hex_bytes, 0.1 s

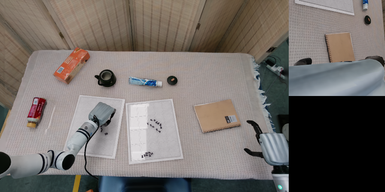R 402 679 132, -43 77 48, 3 -52 86, 103, tips -17 69 145, -20 159 147, -29 79 93, -42 84 75, -56 85 63. L -183 814 248, 30 95 -8, 40 -4 92, 11, tips 5 99 112, 25 114 141, 24 81 82, 39 86 72, 57 83 68. Camera 875, -2 91 42, 100 2 0

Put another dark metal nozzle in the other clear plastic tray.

80080080080080080000080080080080080080080080080080080080080080080081B7F280A8028027EDF35800800800800800800800800800800800800800800800
